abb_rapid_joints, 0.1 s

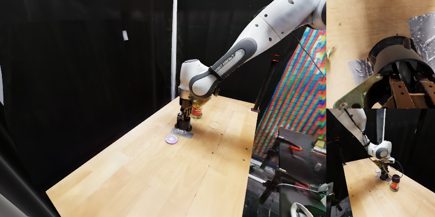R joints 11 41 -1 -98 2 141 8, 659 114 39, 0 0 -100, 1 100 0, 16. Camera 365 680 498, 54 -67 -50, -78 -62 0
MoveAbsJ [10.9,40.7,-1.3,-98.5,1.8,140.8,8.3], vmax, fine, tool0;
g_MoveTo 15.9;

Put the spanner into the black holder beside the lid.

MoveAbsJ [10.9,40.2,-1.3,-98.5,1.7,140.1,8.1], vmax, fine, tool0;
